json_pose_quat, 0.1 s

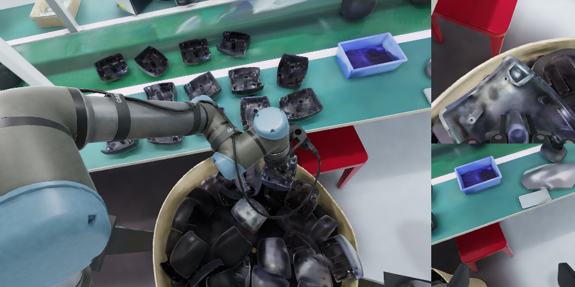R 373 -527 446, 51 3 -86, 1 -100 -4, 87. L 327 -100 -5, -2 -23 -97, -75 -64 17, 19. Camera 76 -7 766, 37 16 -91, 19 -98 -10
{"right": {"position": [0.373, -0.527, 0.446], "rotation": [0.018, -0.965, 0.002, -0.262], "gripper": 0.087}, "left": {"position": [0.327, -0.100, -0.005], "rotation": [0.109, 0.905, -0.409, 0.037], "gripper": 0.019}}

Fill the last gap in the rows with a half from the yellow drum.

{"left": {"position": [0.332, -0.082, 0.062], "rotation": [0.103, 0.908, -0.405, 0.040], "gripper": 0.000}}
